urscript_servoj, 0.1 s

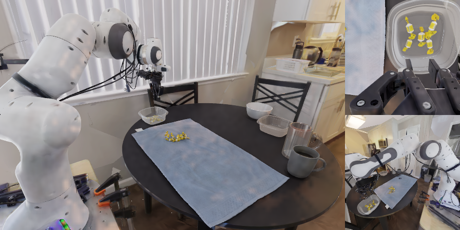R joints 36 47 5 -68 -5 115 42, 591 472 149, 2 -2 -100, -1 100 -2, 31. Camera 58 -499 528, 51 76 -40, 83 -55 0
servoj([0.6220, 0.8134, 0.0894, -1.1911, -0.0869, 2.0057, 0.7250])
rq_move(164)

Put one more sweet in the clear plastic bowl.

servoj([0.6207, 0.8649, 0.0942, -1.1148, -0.0633, 1.9720, 0.7206])
